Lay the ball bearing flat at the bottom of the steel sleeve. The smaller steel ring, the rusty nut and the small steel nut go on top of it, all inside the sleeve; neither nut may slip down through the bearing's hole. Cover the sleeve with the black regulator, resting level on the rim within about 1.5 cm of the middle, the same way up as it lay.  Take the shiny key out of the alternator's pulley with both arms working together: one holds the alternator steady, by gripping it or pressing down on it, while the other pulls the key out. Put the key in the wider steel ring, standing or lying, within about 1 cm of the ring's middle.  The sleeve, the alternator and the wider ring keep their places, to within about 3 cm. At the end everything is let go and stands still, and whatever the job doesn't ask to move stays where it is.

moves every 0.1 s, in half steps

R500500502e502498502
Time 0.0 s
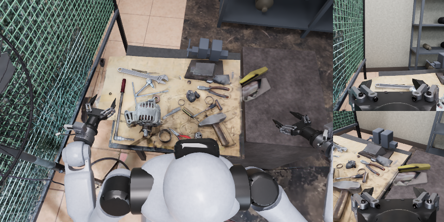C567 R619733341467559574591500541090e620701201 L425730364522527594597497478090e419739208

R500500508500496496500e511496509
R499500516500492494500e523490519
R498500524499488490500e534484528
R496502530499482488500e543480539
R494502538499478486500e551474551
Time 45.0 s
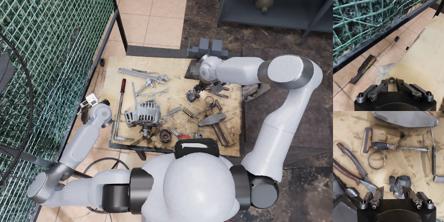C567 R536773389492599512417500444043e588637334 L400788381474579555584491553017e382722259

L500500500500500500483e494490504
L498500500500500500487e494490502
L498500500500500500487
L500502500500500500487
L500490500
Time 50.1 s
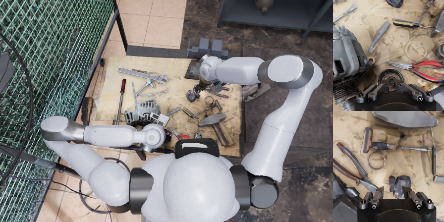C567 R536773389492599512417500444043e588637334 L491776331516594530589500454015e390700309

L494526502
L496526500
L500518498e500484506
L500512496e501474510
L498506502
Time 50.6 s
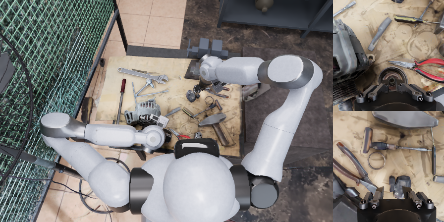C567 R536773389492599512417500444043e588637334 L490781331516594530589500454015e390696311

L500506502
L500504500500502498514
L502502500500502498507e498488502
Le502488506
hold
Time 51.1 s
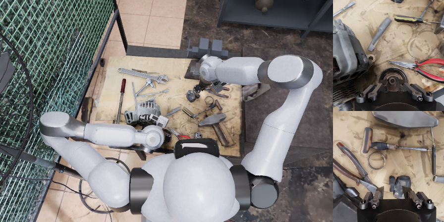C567 R536773389492599512417500444043e588637334 L490781332516594530588500453022e390694312

hold
hold
L500492498
L500484498
L500474502
L500468504e503464512
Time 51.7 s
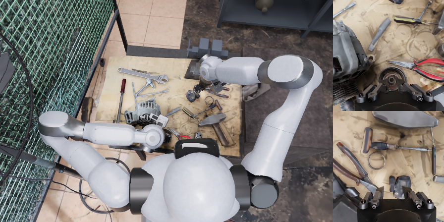C567 R536773389492599512417500444043e588637334 L491779331516594529588499453022e390693312

L500462504e503454514
L500458502
L502474502
L502490504
hold
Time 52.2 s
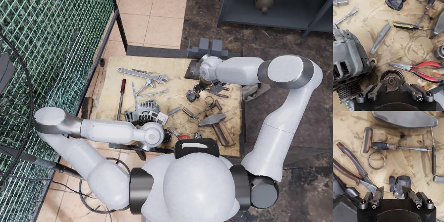C567 R536773389492599512417500444043e588637334 L491772332517594530588499453022e390687313

hold
L504498502e502504502
L519494511506502496500e502518500
L539492520511506489500e502540496
L554488529515508485500e503560490
L562484536519506481500e505576482
